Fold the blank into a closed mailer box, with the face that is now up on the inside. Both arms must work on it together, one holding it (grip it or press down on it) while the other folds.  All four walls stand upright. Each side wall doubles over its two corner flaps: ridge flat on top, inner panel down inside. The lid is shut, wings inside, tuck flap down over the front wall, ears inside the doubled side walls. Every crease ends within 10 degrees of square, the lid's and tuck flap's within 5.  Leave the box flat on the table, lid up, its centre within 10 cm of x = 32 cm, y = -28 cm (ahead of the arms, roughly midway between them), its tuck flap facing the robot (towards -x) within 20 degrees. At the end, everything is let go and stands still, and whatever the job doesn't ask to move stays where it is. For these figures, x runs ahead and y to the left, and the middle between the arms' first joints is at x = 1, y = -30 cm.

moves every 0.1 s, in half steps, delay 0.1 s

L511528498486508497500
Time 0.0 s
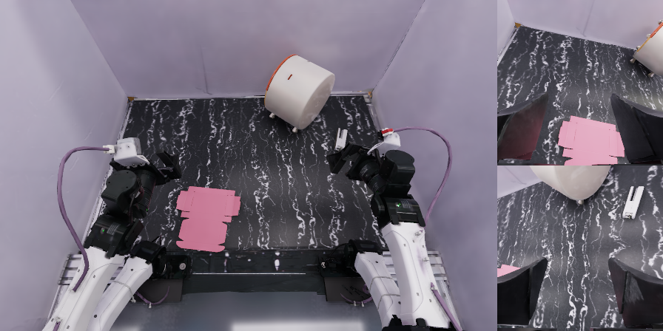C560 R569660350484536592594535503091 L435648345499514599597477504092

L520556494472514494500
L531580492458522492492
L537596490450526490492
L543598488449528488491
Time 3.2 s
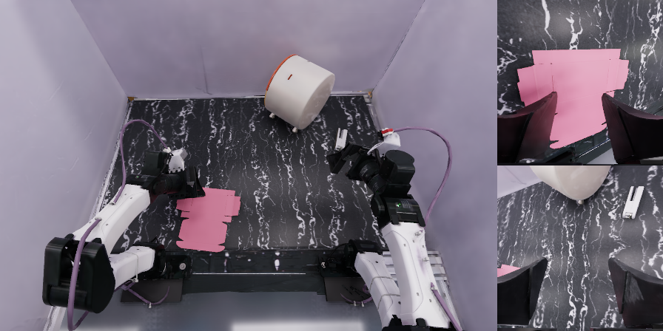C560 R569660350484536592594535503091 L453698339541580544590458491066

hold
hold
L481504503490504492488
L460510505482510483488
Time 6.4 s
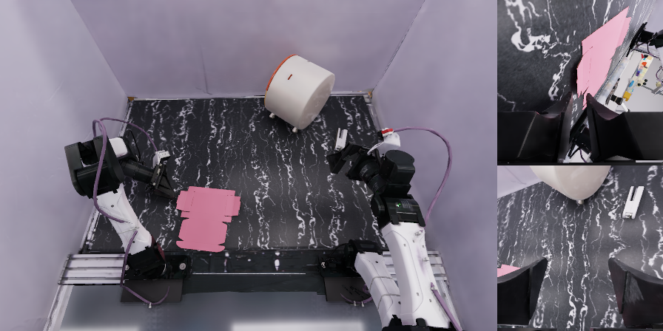C560 R569660350484536592594535503091 L431708341581558490557418494021

hold
hold
L508512497
L515520497
L525520498
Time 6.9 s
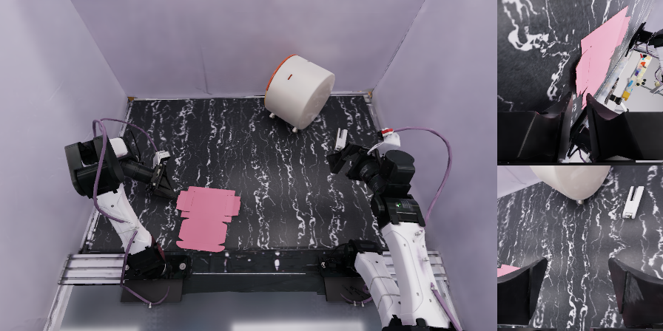C560 R569661350484536592594535503091 L432708340582557490557418496021

L527516504
L524510508
L521504510507500503500
L518502512508498504500
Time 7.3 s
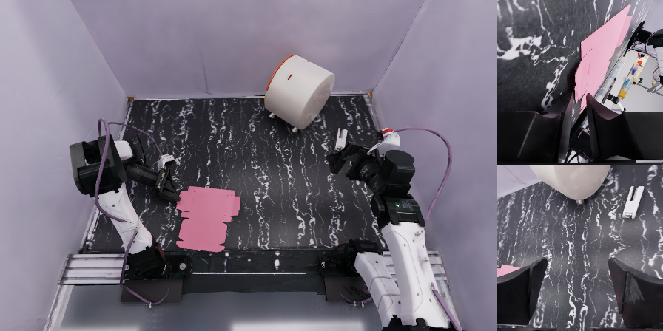C560 R569661350484536592594535503091 L436710338582556488556417497021

L518500512508498504500
L516496513508500504500
L507500517512500507489
L498504518513500506489
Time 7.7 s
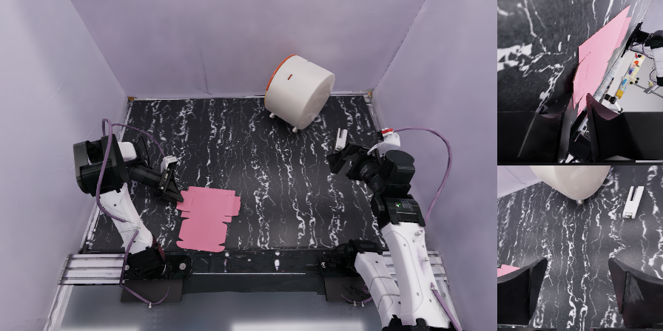C560 R569661350484536592594535503091 L438711338583555487555417499018

L495502518513500506493
L496500515511500505500
L497498514511500505500
L497498514511500505500
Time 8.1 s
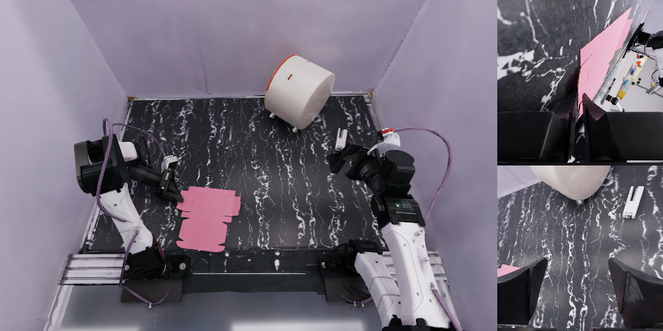C560 R569661350484536592594535503091 L438712338582556488556417498009

L497498514511500505500
L497498514511500505500
L498496511508500504500
L498496508507500503500
L499496506
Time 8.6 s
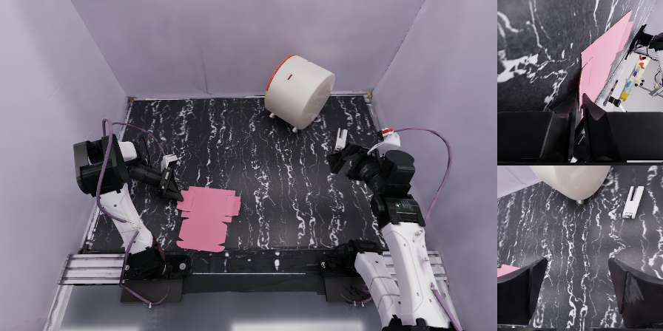C560 R569661350484536592594535503091 L438712340581557490557418495009

hold
hold
L500500500500500500491
L500500500500500500491
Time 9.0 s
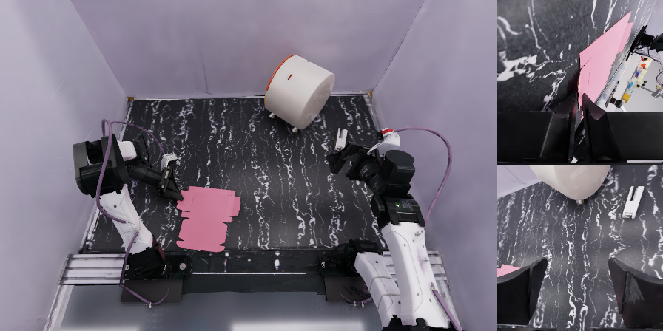C560 R569661350484536592594535503091 L438711340581557491557418495005

hold
hold
hold
hold
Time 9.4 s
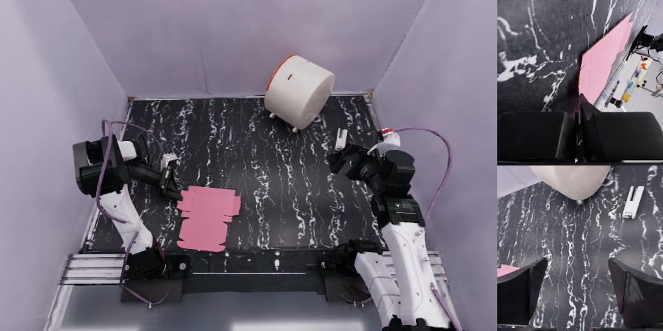C560 R569661350484536592594535503091 L438711340581558491557418495001

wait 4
L503498505500506507500
L508494512501514512500
L512494518503520515500
L512494526503524519500
L512496521502526521500
L512498518498526523500
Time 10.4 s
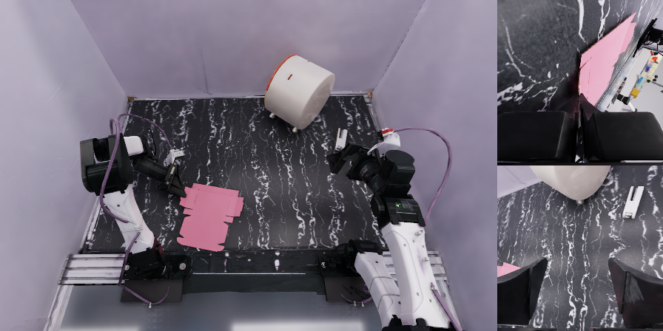C560 R569661350484536592594535503091 L441710344576563484561422485001

L514502517498528523500
L514504517498530523500
L516508516497532524500
L516514513496534522500
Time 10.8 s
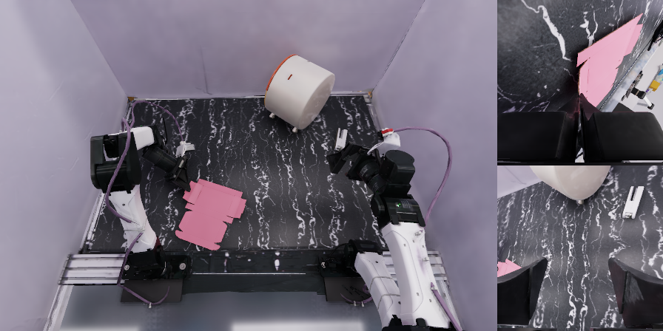C560 R569661350484536592594535503091 L446708349567570478564429471001

L519518511494536523500
L519518511497536524500
L521516513498538523500
L522514514501540523500
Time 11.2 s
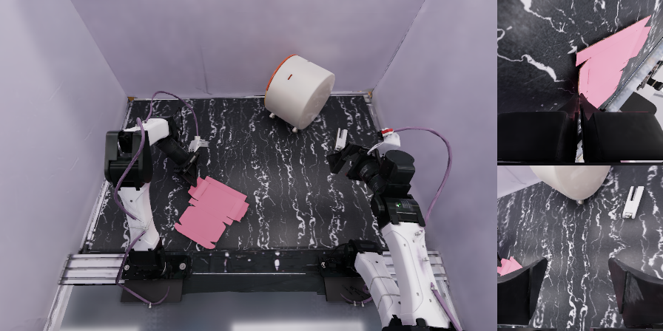C560 R569661350484536592594535503091 L452708353556577469564436458001

L523516513503542522500
L525518512503544522500
L525518512504546521500
L526518514504548521500
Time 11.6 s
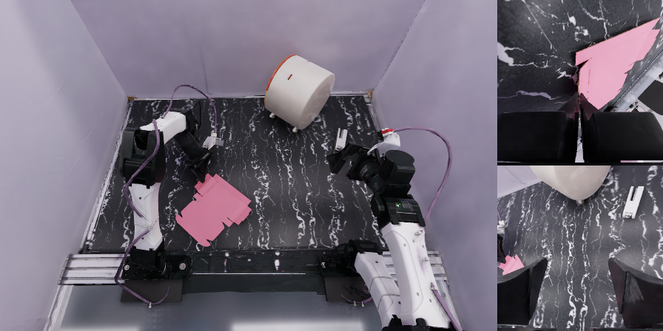C560 R569661350484536592594535503091 L459708356544582464559443442001

L528518513506548520500
L528518513506550520500
L528518510508550519500
L530518509508552519500
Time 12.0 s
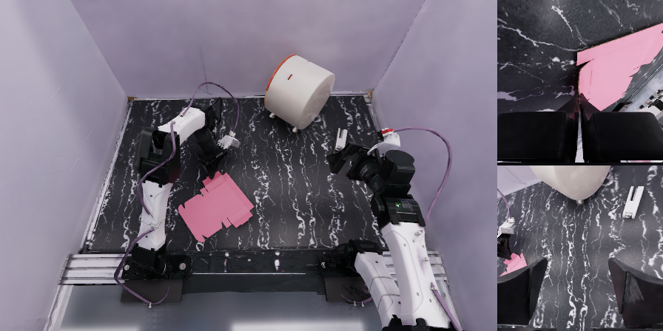C560 R569661350484536592594535503091 L468708359530587462547451426001

L531518506509552518500
L532518508511552519500
L532518508512552518500
L532518508511554517500
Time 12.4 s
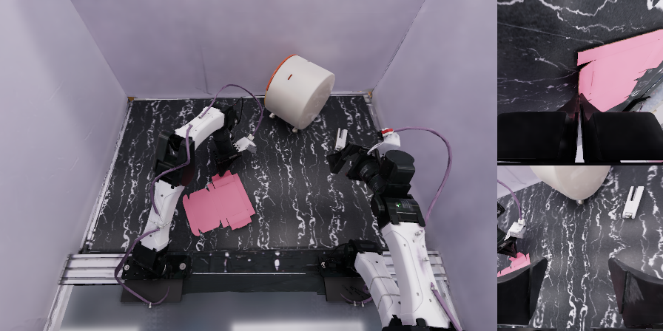C560 R569661350484536592594535503091 L477708361517591463529460413001

L533520507513554516500
L532520505513554516500
L533520502514554514500
L534520504515554512500
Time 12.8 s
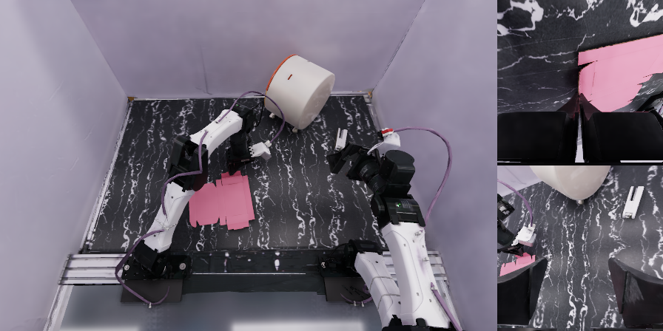C560 R569661350484536592594535503091 L486708361507595469507468406001

L534520504517554511500
L535520506517554511500
L535522506517554508500
L538522506519556507500
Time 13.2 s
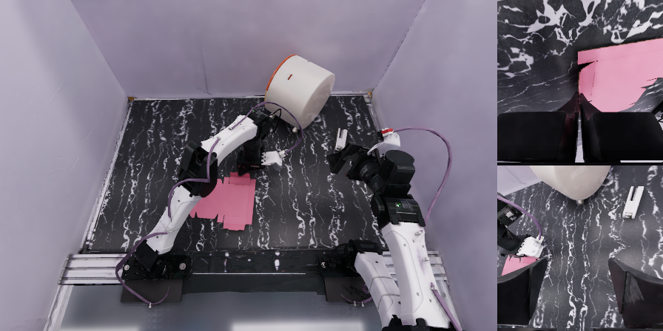C560 R569661350484536592594535503091 L494708359500597476484476404001

L539524505519554504500
L540522507521554503500
L539520505522554500500
L540510507524554496500
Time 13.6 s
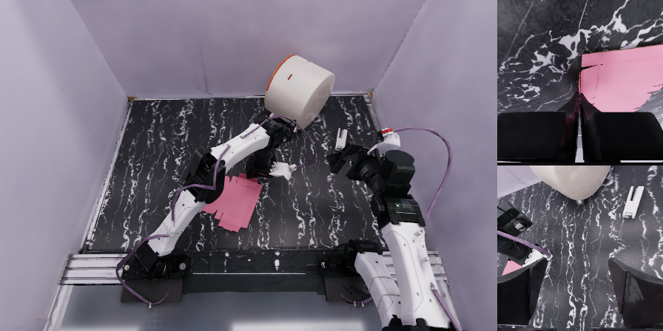C560 R569661350484536592594535503091 L501711356494598482460481410001

L543500507526554492500
L550490510527552487500
L552490509526552485500
L550490510526552485500
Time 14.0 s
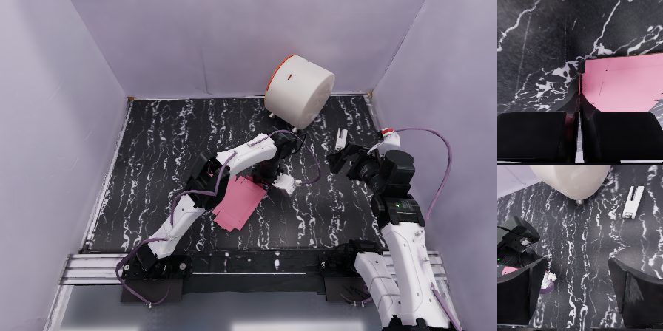C560 R569661350484536592594535503091 L507712352495599490439488421001

L547490509525550483500
L547492509525550483500
L546492508521548484500
L545492506519548485500
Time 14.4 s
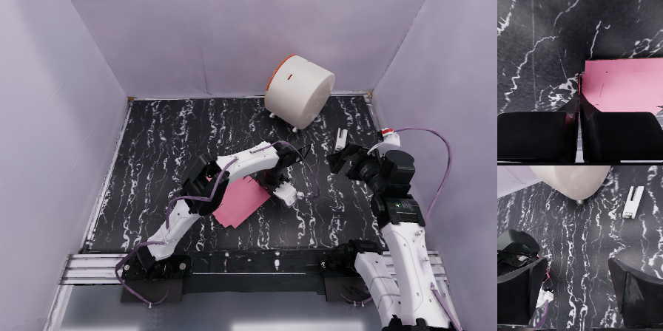C560 R569661350484536592594535503091 L512712349500600496423497436001

L537492504515546490500
L528492498513546494500
L524492496511546495500
L519492492509544496500
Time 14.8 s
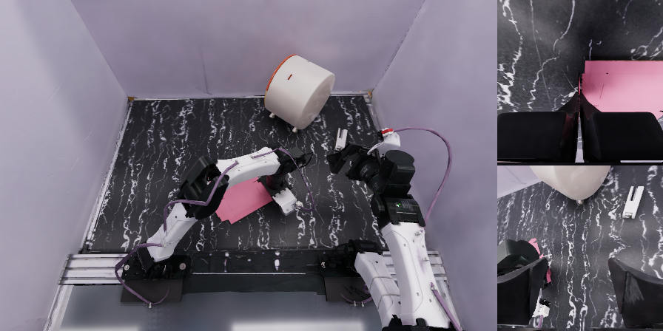C560 R569661350484536592594535503091 L515712347502600498412501453001

L516490492508542494500
L515490490508540494500
L513490491507540496500
L513490491507538496500
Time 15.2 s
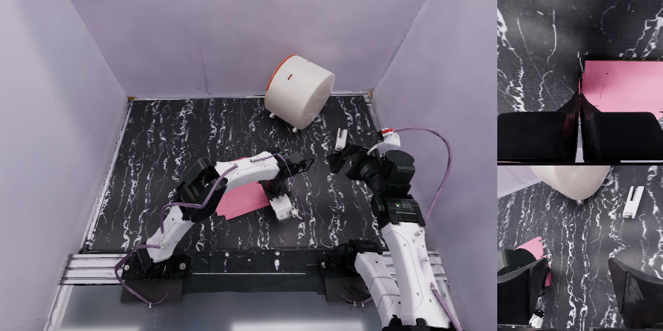C560 R569661350484536592594535503091 L516712344503600499405502469001

L512492497507528496500
L509494496507526496500
L509492496505526497500
L510492493505528497500
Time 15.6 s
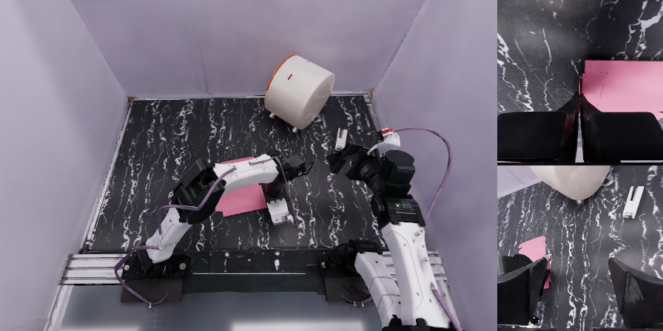C560 R569661350484536592594535503091 L517712342503600498402503481001

L509492492505528497500
L507492496505522497500
L507492500505516497500
L507492507507510496500
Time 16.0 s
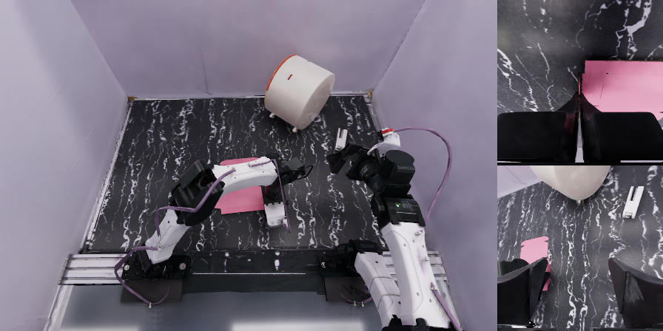C560 R569661350484536592594535503091 L517712340503600498401503491001

L506492508505506497500
L506492508505506497500
L506492508505504497500
L506492508505504497500
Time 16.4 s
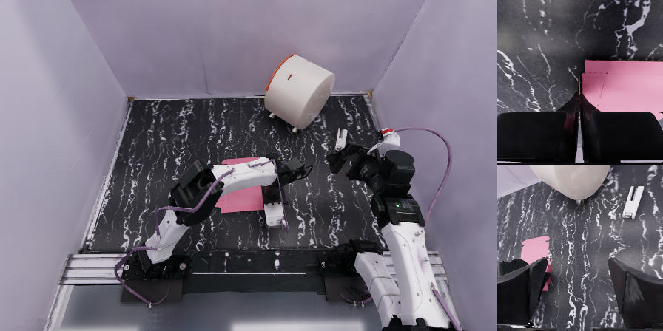C560 R569661350484536592594535503091 L517712340504600498400504493001

L503494508
L501498504
L498502504
L495504503
